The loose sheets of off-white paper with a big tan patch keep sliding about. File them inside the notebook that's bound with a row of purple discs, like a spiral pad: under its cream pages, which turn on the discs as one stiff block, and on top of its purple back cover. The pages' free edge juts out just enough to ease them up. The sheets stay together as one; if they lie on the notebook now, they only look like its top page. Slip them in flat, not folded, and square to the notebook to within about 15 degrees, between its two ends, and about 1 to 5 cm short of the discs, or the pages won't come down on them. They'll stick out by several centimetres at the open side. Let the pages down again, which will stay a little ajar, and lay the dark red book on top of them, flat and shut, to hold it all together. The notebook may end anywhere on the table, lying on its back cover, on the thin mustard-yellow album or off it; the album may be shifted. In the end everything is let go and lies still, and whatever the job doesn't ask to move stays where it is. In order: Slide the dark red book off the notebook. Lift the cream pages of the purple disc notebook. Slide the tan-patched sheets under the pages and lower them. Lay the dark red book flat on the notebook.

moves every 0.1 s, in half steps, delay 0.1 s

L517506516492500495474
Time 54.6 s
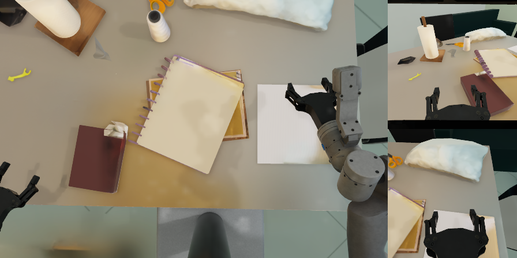C584 R556678294487561578599501515073e582663169 L391675244536526589593500463073e415639123

L533510533485500491474
L561514556475502486483
L576518571468502481500
L584518574466504481500
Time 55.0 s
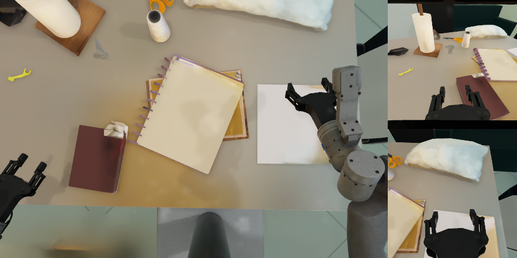C584 R556678294487561578599501515073e582663169 L400679253538539584592483466048e410640127

L582522573465504483500
L574528567466502501500
L569530562466502521500
L569530558465502527500
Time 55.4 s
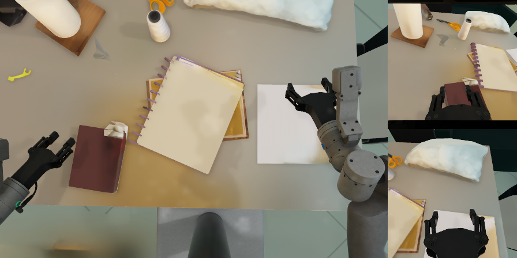C584 R556678294487561578599501515073e582663169 L413687266537561570593474474048e402646142

L569532558466502525500
L565528556470504521500
L558522553474504520500e461504627
L544516542481502514500e439464601
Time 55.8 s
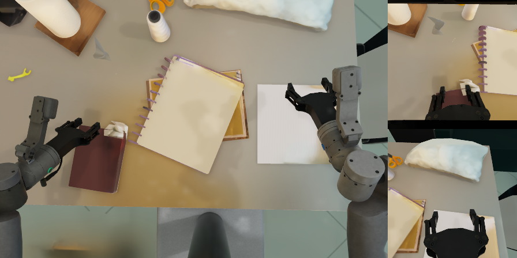C584 R556678294487561578599501515073e582663169 L426694276526580554596483478048e397651163

L522522526480500516500e444458585
L509514515491502511500
L501502508
hold
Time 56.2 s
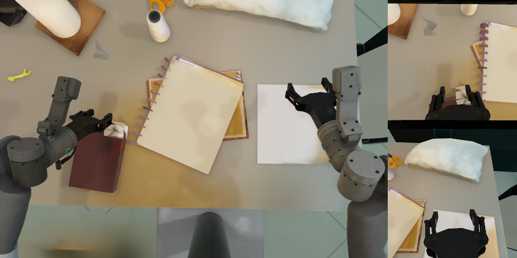C584 R556678294487561578599501515073e582663169 L429696279521585548597488479048e390647175

hold
hold
L498522500
L498544500
L498558496
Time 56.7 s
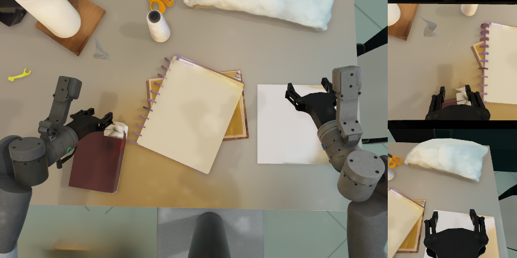C584 R556678294487561578599501515073e582663169 L429698280521585548597489479048e389646175

L498558496e477474508
L497548490e473468506
L491538483
L491522471498494500500
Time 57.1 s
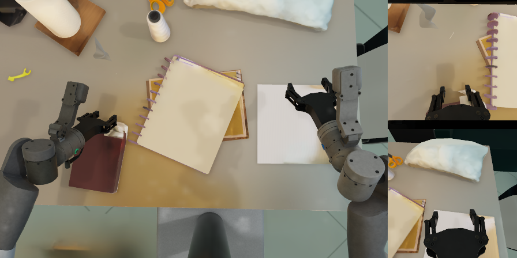C584 R556678294487561578599501515073e582663169 L428708279521585548597489479048e386642175

L485512463498488500500
L478502456500478500500e490480455
L471502445498470500500e495482445
L472508433496470502500
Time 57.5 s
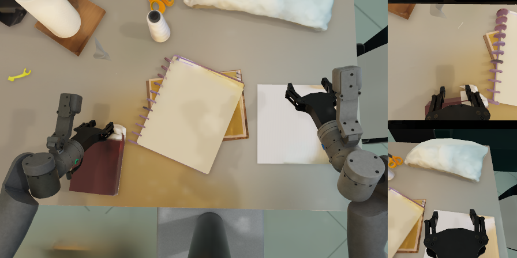C584 R556678294487561578599501515073e582663169 L423709271513585551599489494047e385639166

L478508430496472500500
L494508431496484498500
L503506440498494500500
L507508448
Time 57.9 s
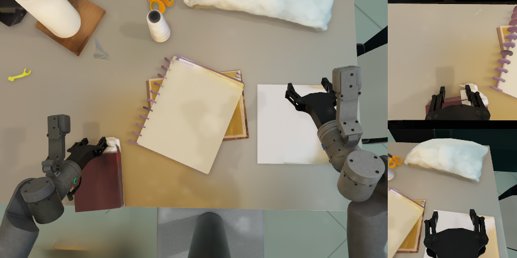C584 R556678294487561578599501515073e582663169 L420709260506585552599489507047e386637156

L505508466
L506506472
L506506472
L506506472
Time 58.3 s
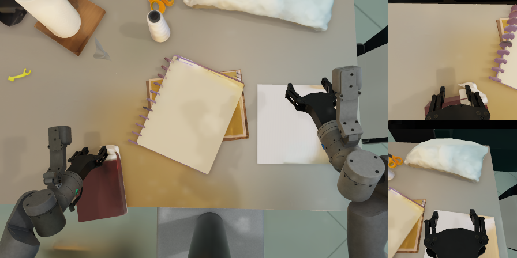C584 R556678294487561578599501515073e582663169 L421710256505585552599489508047e386635151

L506506476
L506506478
L506506478
L506506478
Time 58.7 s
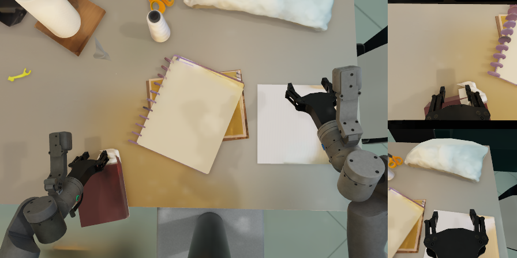C584 R556678294487561578599501515073e582663169 L421710252505585552599489508047e386633148

L504506480
L504506482
L503506486
L503506490
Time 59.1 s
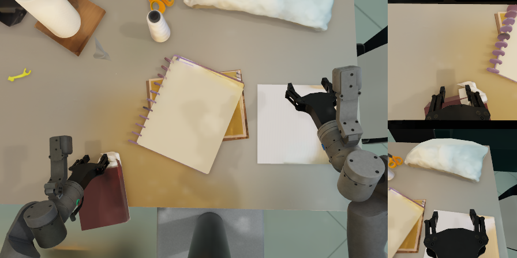C584 R556678294487561578599501515073e582663169 L422710251505585552599489508047e386632147

L503506490
L503506490
L503506492
L503504492
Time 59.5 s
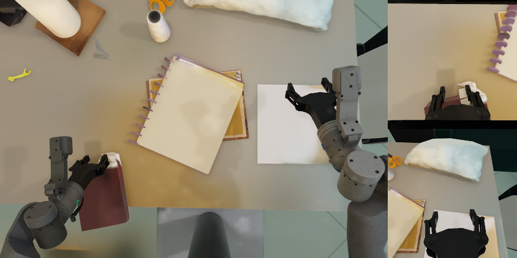C584 R556678294487561578599501515073e582663169 L422710250505585552599489508047e386632147

L503504492
L503504492
L503504494
L503504494
L503504494
L503504494
L503504494
L503504494
L503504494
R489506489493498509473 L499498514498500498469
R480510476484496521473 L497490536498500498469
R471514467479494530482 L492474549497494492479
R467512465477494534500 L491456557499490484495
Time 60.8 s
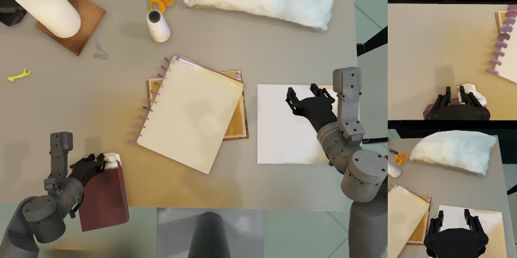C584 R552680290479566572598513517047e582663169 L423710252508587549599486508019e386634150

R469518461473494534500e562474503 L490448549498484476500
R475522460471494532500e562472501 L491448535495478469500
R475522462473494532500 L491448531495478467500
R475522464473494532500 L493450530495478467500
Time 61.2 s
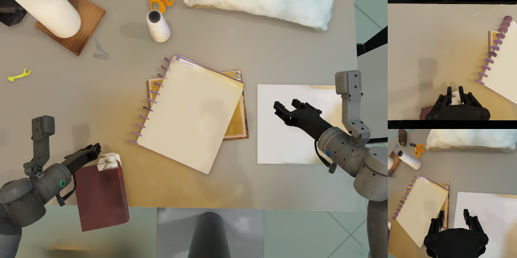C584 R543683282456569557589542517045e589660170 L424701258522587545592466521017e387638154

R471524461473494534500e532482499 L497460530493476469500
R471526463473494532500 L501468532493476469500
R456534456472508524500 L514488543492468481500
R444540453473524512500e485502465 L526506552491460493500
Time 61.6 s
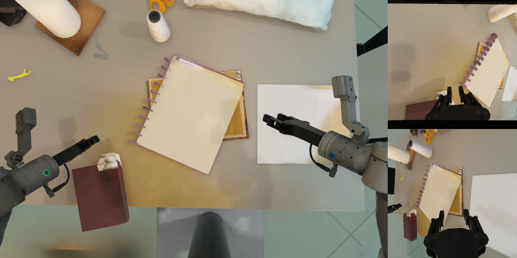C584 R536688273439567542575565505045e592658168 L426696264533584544574448543017e388641159

R420540447473530510500e484500454 L550518553489462493500
R419546441471530506500 L557522555489462493500
R413542444473532508500 L557526557489460493500
R412538446473532510500 L559526557491460491500
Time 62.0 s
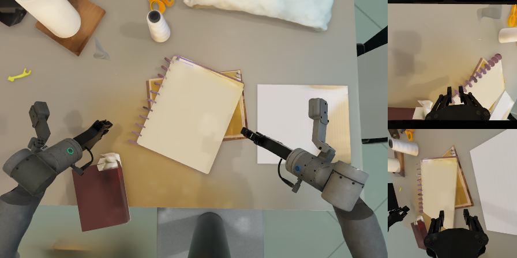C584 R523696265445572543571567478045e586660161 L434701272524587543559451565017e392648169

R424532453477528508500 L554522551491466491500e539536564
R435528460481522506500 L546518546491470493500e529520563
R452520470486516505500 L529512537494476497500
R466514479490512505500 L524508528496482498500
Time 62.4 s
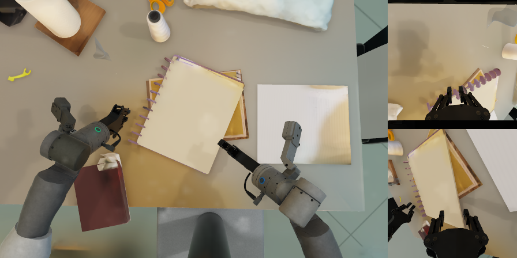C584 R509702257450576542562565456045e572663154 L444707281518589542539454580017e400656180

R483508488494506503500 L509502517498490498500e502498522
R493504493e504500502 L501496510e491492511
Re508500505 L491494507
L495496508
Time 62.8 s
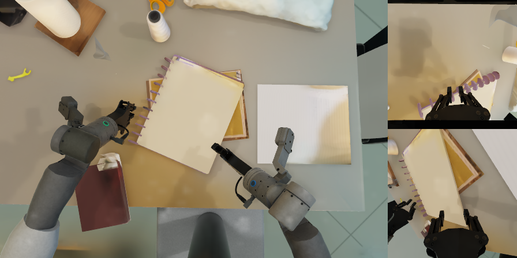C584 R506704255451577541559564451045e569663153 L447708283518589541533455583017e402657184

L493494507
L493494507
L495496506
L498496504
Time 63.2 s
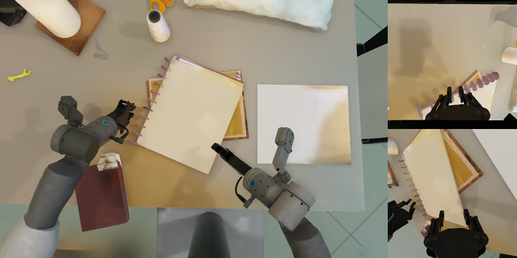C584 R506704255451577541559564451045e569663153 L446708283517589541533455583017e402657184

hold
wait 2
R500514500 L506512497496500502500
R500526500 L510524495494502503500
R500528500 L519530490490502503500
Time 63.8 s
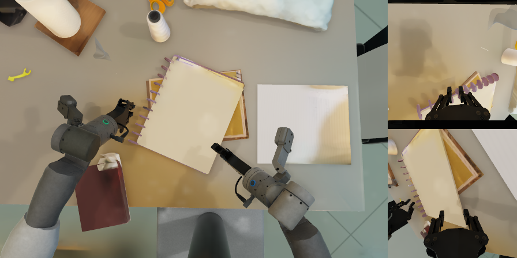C584 R506706255451576541559564451045e570663153 L447709284516590540534457584017e402657186

R500524498500502498500 L519526490490502503500e490488525
R500514498 L515514493e480482522
R496508496 L507508495
R498506500 L515506493
